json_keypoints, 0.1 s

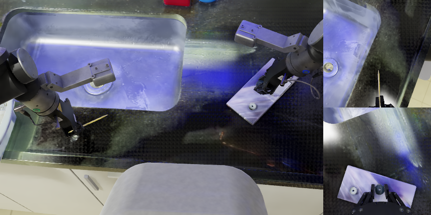R 472 -163 23, 18 33 -93, 88 -47 0, 22. L 357 265 39, 5 -19 -98, -94 -35 2, 2. Camera -3 7 858, 44 7 -89, 2 -100 -7
{"right": {"points": [450.5, -203.3, 133.8, 453.5, -153.6, 22.7, 490.3, -173.1, 22.8]}, "left": {"points": [350.7, 287.5, 156.3, 346.6, 260.8, 38.9, 367.5, 268.7, 38.5]}}

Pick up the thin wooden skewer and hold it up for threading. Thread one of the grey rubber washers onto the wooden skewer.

{"right": {"points": [449.3, -203.8, 135.7, 461.4, -157.1, 25.4, 479.2, -166.4, 25.2]}, "left": {"points": [359.9, 269.5, 158.9, 360.0, 221.2, 48.6, 379.3, 226.7, 48.0]}}
